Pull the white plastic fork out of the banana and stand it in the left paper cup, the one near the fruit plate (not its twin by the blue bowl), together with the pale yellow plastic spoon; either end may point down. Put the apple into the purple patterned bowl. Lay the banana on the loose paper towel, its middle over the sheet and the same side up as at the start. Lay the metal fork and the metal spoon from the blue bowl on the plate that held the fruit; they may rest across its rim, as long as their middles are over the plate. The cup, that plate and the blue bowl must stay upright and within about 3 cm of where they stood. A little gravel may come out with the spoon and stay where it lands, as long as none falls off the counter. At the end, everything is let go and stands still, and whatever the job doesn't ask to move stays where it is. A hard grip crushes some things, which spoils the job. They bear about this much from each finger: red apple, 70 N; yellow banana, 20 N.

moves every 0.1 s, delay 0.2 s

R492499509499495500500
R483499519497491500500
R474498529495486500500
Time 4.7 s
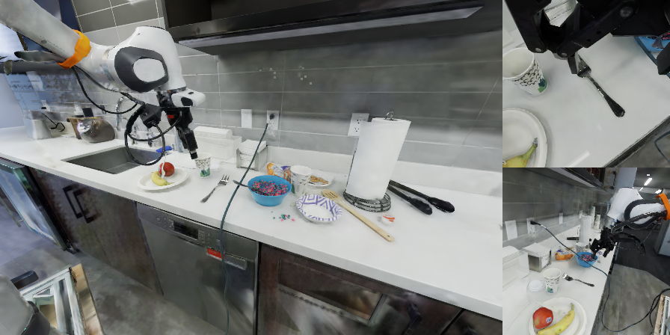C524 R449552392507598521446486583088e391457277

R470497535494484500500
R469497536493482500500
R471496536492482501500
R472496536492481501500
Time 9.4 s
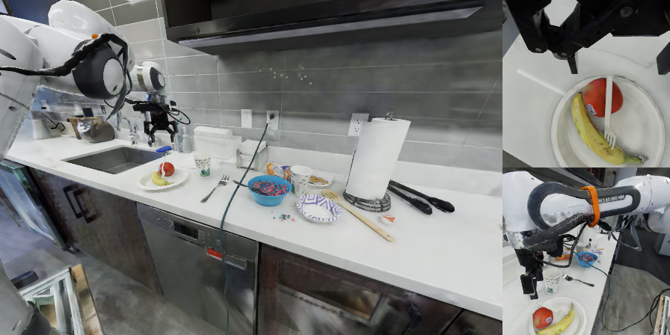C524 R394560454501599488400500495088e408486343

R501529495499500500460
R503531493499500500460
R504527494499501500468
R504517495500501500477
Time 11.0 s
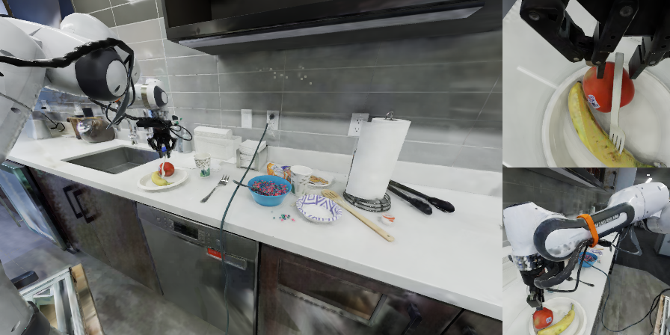C524 R393576452500599488400499494034e410487344

R503499498
R503499498
R503499498
R502499497
R501499497
R500498497
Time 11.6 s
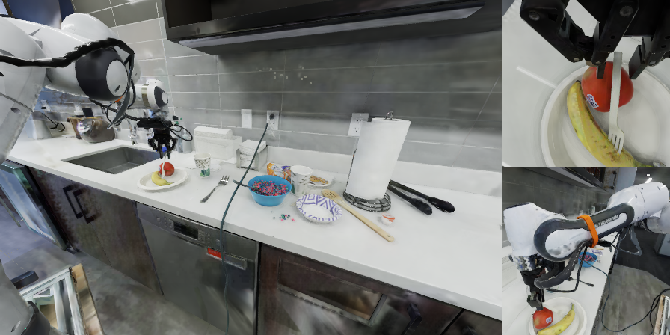C524 R394577452500599488400499494034e410487344

R500498498
R500497498
R500498499
hold
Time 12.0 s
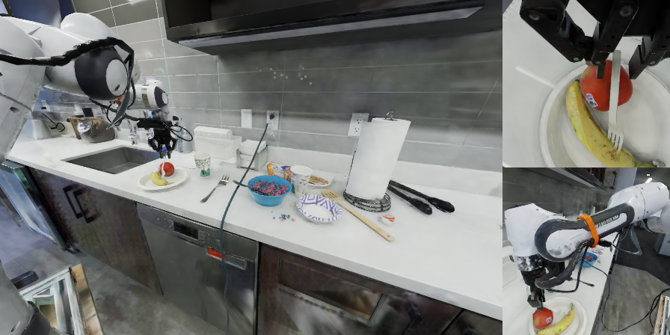C524 R394577451500599488400500495034e410487343

hold
hold
hold
hold
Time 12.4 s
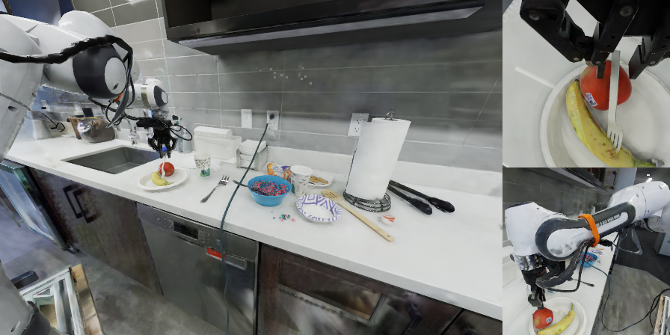C524 R394576451501599488400500495034e410486343

hold
R499500501500500500466
R499500501500500500466
R499500501500500500470
R499500500500500500479
R499500500500500500488
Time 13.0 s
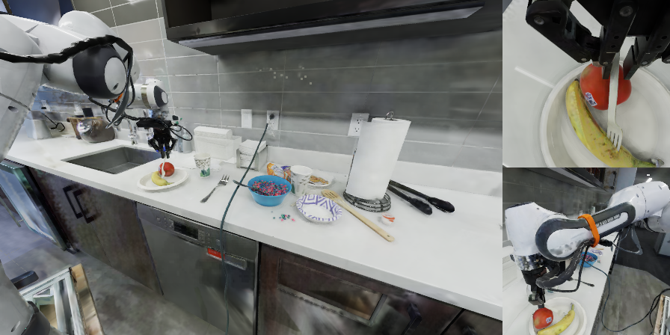C524 R394576451501599488400500495016e410486343

R499500500500500500492
R499500500500500500492
R499500500500500500492
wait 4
R499495507
R499490514
R501483518
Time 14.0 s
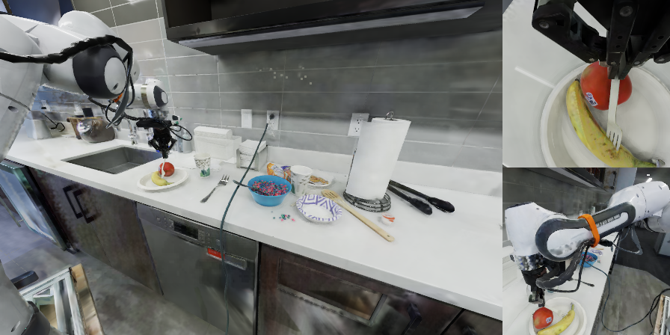C524 R394576451501599488400500495008e410486343

R503479520
R509478514499501498492
R514479507498501497492
R521479497498501496492
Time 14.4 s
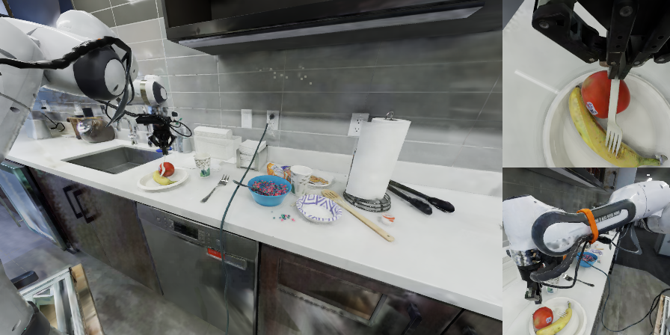C524 R394571454501599490400501496008e409487344

R526476489498501495492
R531473481498501494492
R534469474498500493492
R536469468497500493492
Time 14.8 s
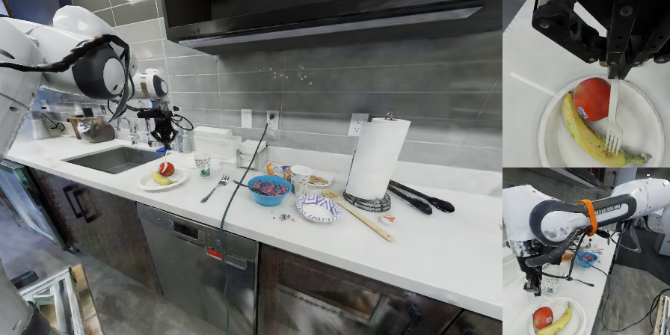C524 R398565455503599490400503498008e409486343

R537470463497500492492
R537472462498500492492
R538473463499499492492
R539472465501500493492
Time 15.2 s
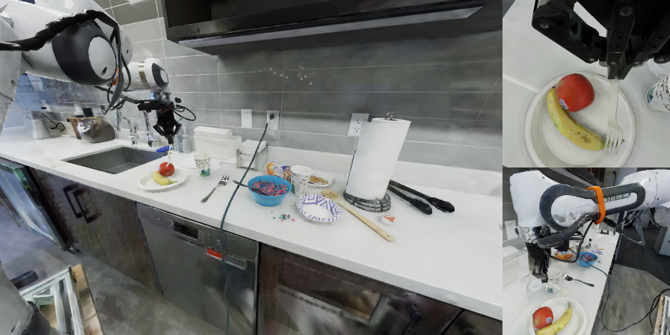C524 R407556449508599490400508501008e410480337

R540472469502500494492
R541472479507500495492
R541472487510500496492
R539475500514501498492
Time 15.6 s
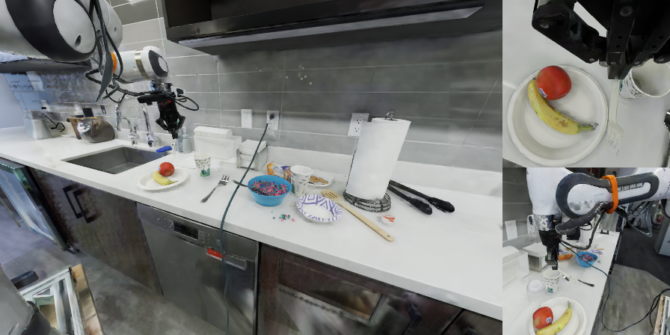C524 R417548442514599492401514504008e410472328

R536478509517502501492
R531482519520502503492
R527486524521502505492
R517492517515501504492
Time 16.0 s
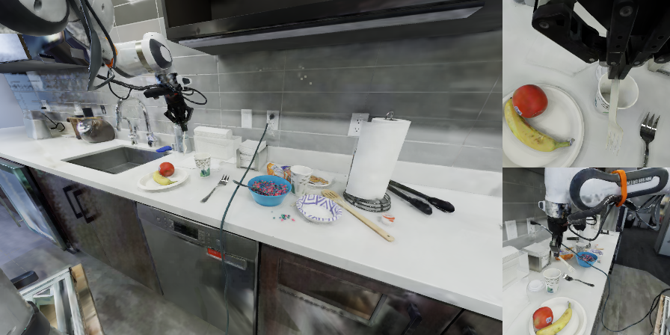C524 R429539444517598507402516511008e410467320

R514494516514500505492
R511495516513500505492
R511494517513500505492
R510496511509499503492
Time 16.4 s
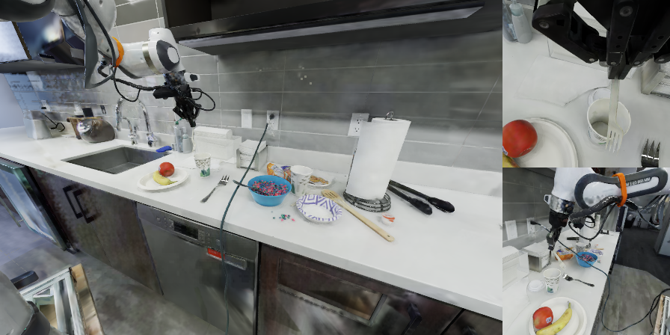C524 R436536451514596524402510518008e411465316

R509498509508499503492
R507499508507499503492
R506500507507499503492
R506500506506498503492
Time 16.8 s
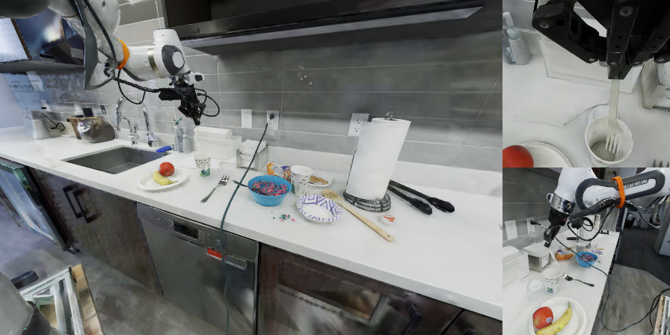C524 R439535456512593535402505522008e412465315

R506500505506498503492
R505500504505498503492
R505500504505498502492
R504500503504498502492
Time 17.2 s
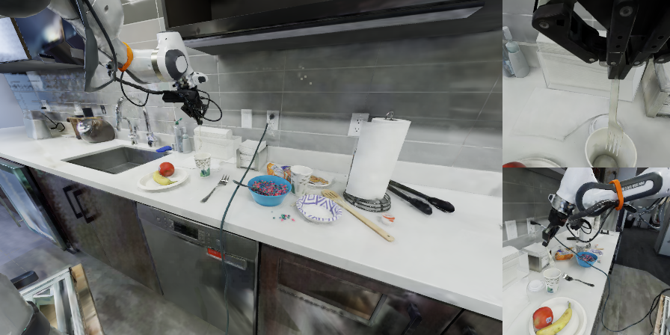C524 R442535459510591541403500524008e413465315

R502500501503497501492
R500500500501497501492
R499500499500497500492
R498500498500497500492
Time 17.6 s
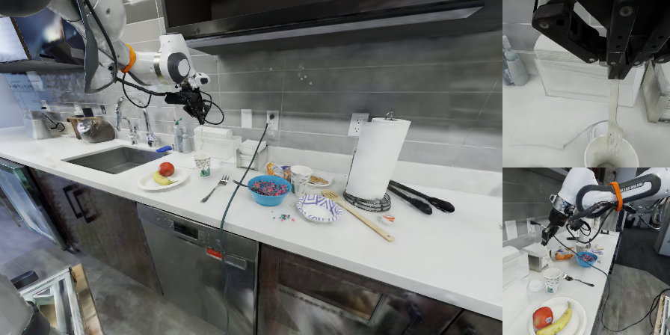C524 R443535460509589545403498525008e414465315

R498500498500497500492
R498500498500497500492
R498500498
hold
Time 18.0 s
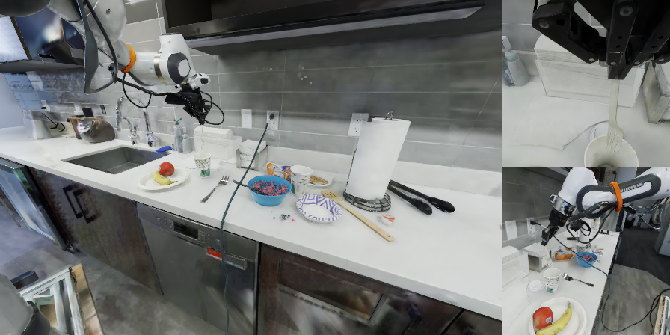C524 R443535460509589545403498524008e414465315

hold
hold
hold
hold
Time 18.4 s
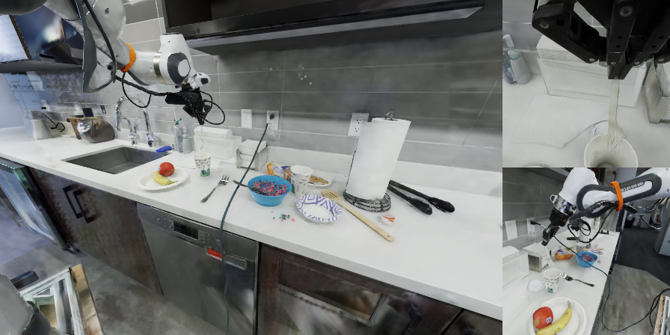C524 R443535460508589545403498522008e413465314

hold
hold
R500511500
R500523498
R500533497
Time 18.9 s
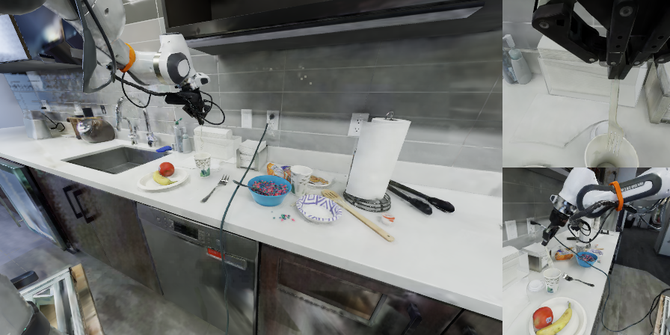C524 R443535460508589545402498522008e413465314

R500539497
R500540498
R500539499
R501537500
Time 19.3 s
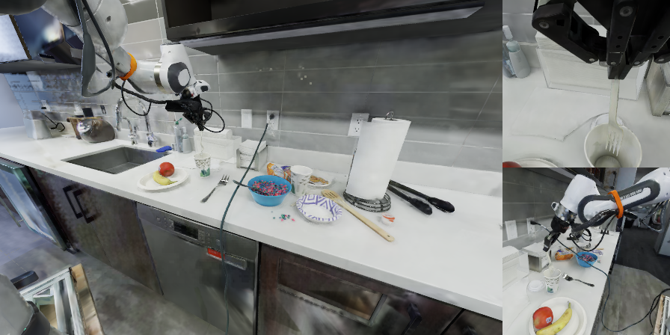C524 R442543458508589545402497522008e414465314

R501536501
R502535501
R503534502
R503525503
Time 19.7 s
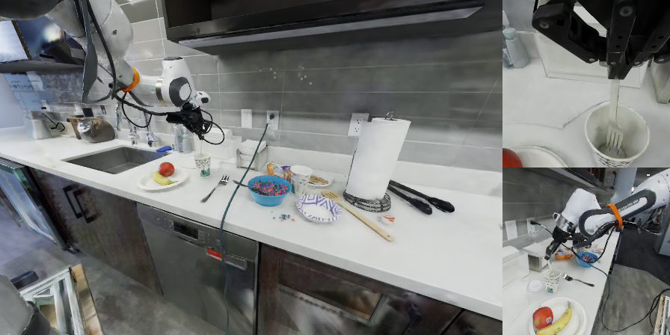C524 R442553456507589546403496522008e415466316

R503522504
R503519505
R503514505
R502515505
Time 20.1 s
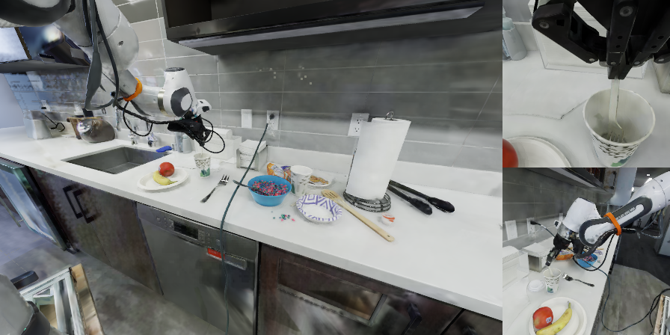C524 R442561456506589546403496522008e416467317

R502515506
R502515506
R502513506
R502512506
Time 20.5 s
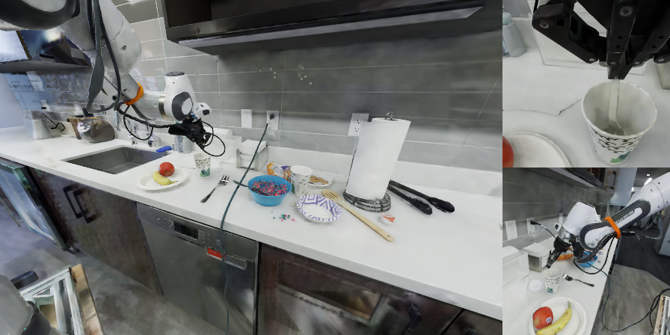C524 R442564455506589546402496521008e417467318

R501512506
R501513507
R501514507
R501511507
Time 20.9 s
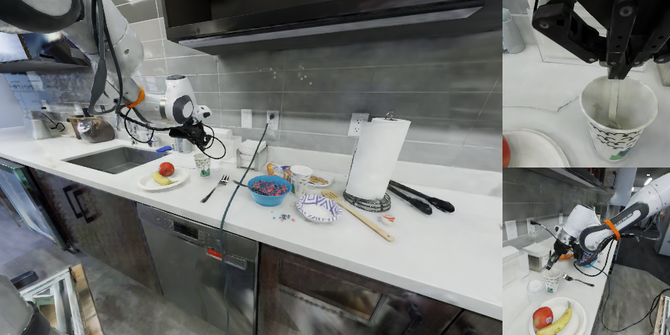C524 R442567455506589546402496521008e417468319

R500509507
R500506507
R500504507
R500504506
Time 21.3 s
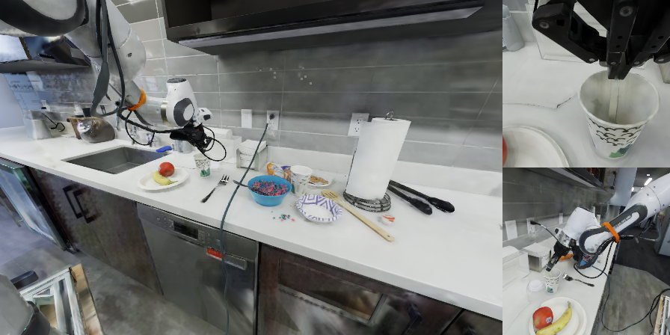C524 R442569455506589546402496521008e418469320

R500504506
R500504506
R500503506
R501501506
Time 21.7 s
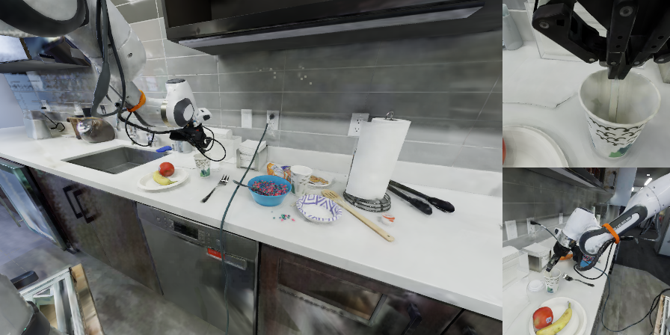C524 R442569455508589545402497522008e418469320

R502499505
R502498504
R501498502
hold
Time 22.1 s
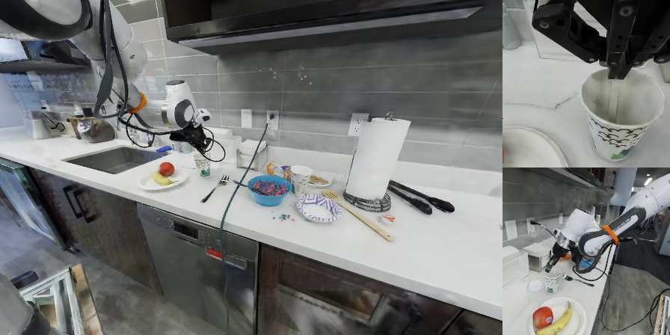C524 R442570456508589546403498522008e418469321

hold
R499501498
R499501498
R499501498
R499501498
R499500498
R500500498
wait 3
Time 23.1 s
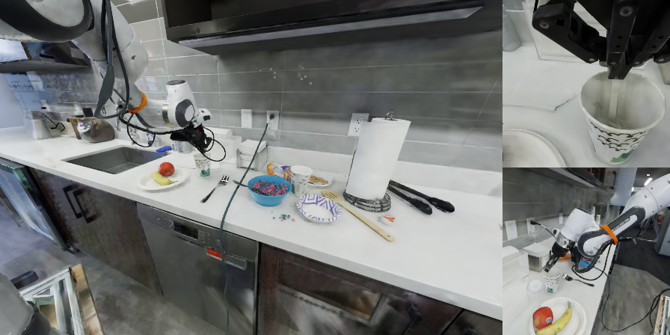C524 R442570457508589546403497522008e418470322

hold
R500499499500500500517
R500499499500500500517
R500499499500500500516
R500499499500500500507
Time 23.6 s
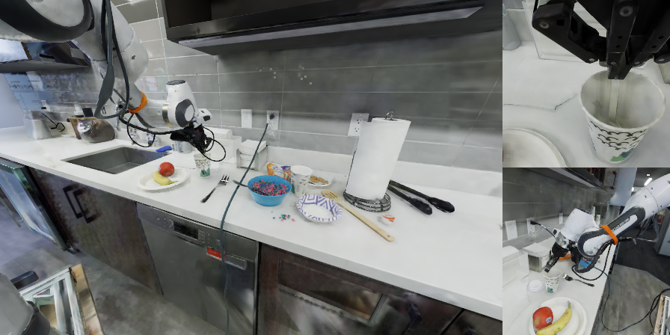C524 R442570457508589545403498522012e418470322

hold
hold
hold
hold
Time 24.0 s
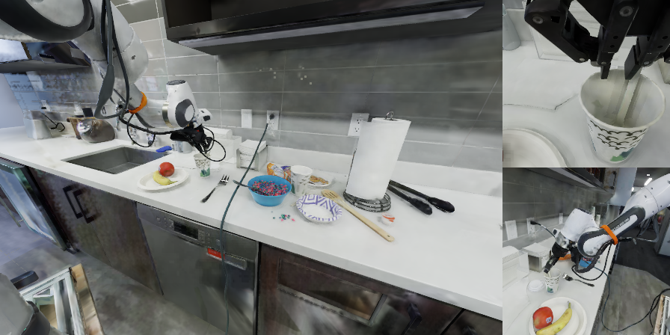C524 R442570457508589545403498522024e418470322

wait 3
R499488496
R499476492
R495466489499501501500
R492460486
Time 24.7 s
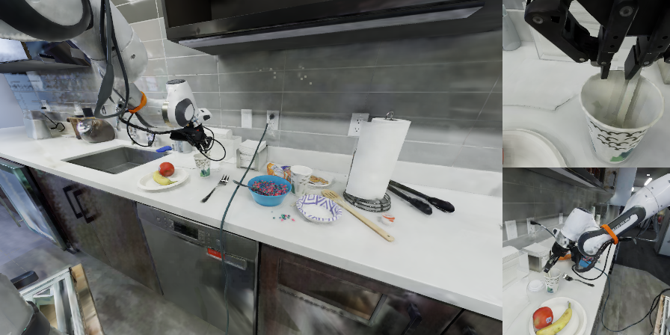C524 R442569457508589545403498522024e417469321

R479468486496507503540
R467480486494511505540
R458496490492516507540
R453507494491518507540
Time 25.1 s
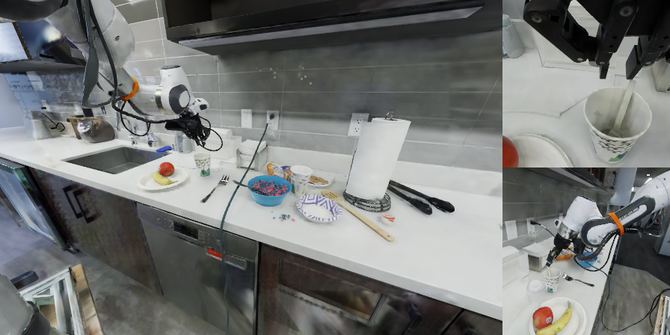C524 R440558453509590543403498525031e414466316

R455515498490520506540
R458518501490521506534
R460520505490521507526
R460522508489522507517
